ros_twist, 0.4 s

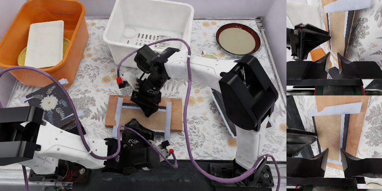R 219 13 59, -24 44 -87, 95 -8 -30, 40. L 154 53 66, 80 -28 -52, -53 4 -84, 26. Camera -118 8 775, 48 2 -88, 3 -100 -1

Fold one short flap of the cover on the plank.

right_twist: {linear: {x: -0.044, y: -0.002, z: -0.035}, angular: {x: -0.01, y: 0.03, z: 0.04}}
right_gripper: {position: 0.040}
left_twist: {linear: {x: -0.062, y: 0.157, z: -0.014}, angular: {x: 0.26, y: -0.02, z: -0.38}}
left_gripper: {position: 0.026}
